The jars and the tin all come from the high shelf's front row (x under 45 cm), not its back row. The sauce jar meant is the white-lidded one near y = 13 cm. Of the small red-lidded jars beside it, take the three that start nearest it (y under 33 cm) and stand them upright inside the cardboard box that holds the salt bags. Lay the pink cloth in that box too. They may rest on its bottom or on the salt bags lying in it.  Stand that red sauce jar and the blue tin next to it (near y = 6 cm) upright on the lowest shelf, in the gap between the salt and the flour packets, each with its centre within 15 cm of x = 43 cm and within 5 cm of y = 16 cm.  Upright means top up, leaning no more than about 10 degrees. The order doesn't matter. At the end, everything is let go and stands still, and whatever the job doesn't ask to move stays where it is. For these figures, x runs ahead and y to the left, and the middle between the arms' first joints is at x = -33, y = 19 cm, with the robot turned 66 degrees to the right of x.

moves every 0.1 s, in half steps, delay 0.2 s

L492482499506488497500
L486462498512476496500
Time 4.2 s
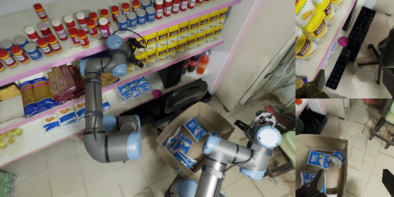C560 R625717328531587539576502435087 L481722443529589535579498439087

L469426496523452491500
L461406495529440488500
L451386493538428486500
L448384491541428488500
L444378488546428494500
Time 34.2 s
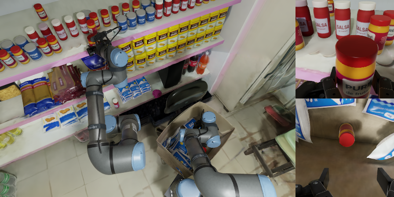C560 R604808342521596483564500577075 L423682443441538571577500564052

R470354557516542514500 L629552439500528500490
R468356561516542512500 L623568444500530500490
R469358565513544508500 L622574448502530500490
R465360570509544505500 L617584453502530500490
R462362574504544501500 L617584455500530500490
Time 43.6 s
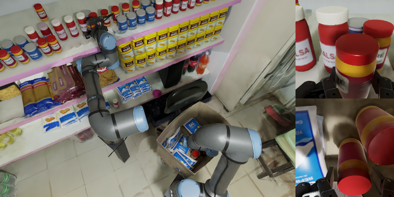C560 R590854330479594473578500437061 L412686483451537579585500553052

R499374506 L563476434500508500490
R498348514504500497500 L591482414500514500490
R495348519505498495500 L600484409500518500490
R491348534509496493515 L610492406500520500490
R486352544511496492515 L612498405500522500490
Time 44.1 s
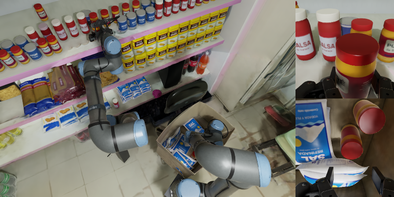C560 R589830331479594474578500438061 L424681470455538581588500548052

R482356559513496490514 L613512411500522500490
R481358563513496490500 L613520411500524500490
R482360569513496490500 L613538417500522500490
R484360569515496490500 L612548417500522500490
R486360571513496490500 L610562424500522500490
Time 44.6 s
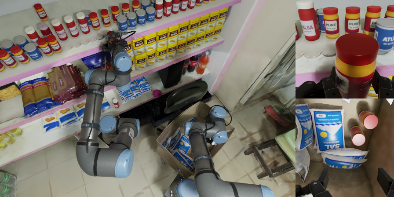C560 R586797343486597481580499440076 L449683450470538588594500533052

R486360569513496492500 L605566427500524500490
R488360568507496495500 L604578435500524500490
R489360566508496497500 L600584439500522500490
R488362568502496498500 L601590441500522500490
R484364571498496500500 L599590442500522500490
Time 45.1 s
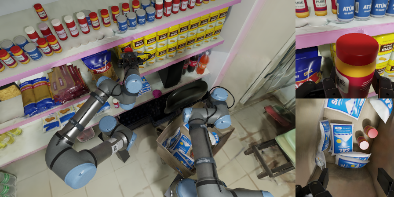C560 R583765358493599489582500442076 L474698433486538592599500515052

R472368575491494505500 L599592444500522500490
R464370576489492508500 L599592445500522500490
R442380575484490512500 L601588445500524500490
R428388575480490513500 L603586443500524500490
R403406568474486516500 L609578442500526500490
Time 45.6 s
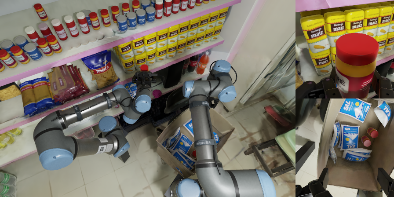C560 R577735374491598485584500446076 L496718421502538593600500498052

R388420562474484514500 L613572440500526500490
R374442548474482514500 L621552438500528502490
R373454542475484512500 L624540434500528502490
R397472529481486509500 L623516438500526500490
R422482521487490506500 L617504441500526500490
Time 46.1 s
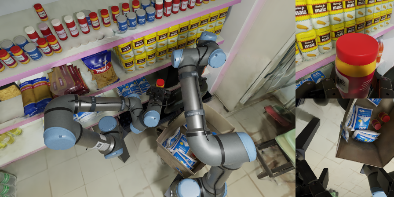C560 R554716388483592465590500456076 L521734407521538590597500478052

R463494509492494503500 L591492455500520500490
R482498505 L568492466500516500490
L532494483500508498490
L515496494
hold
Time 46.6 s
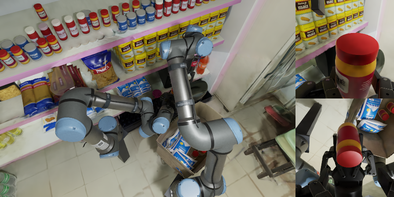C560 R541712392482588456592499462076 L542734396535538586593500462052

hold
hold
R502522498
R503544493
R505560491
R505558493
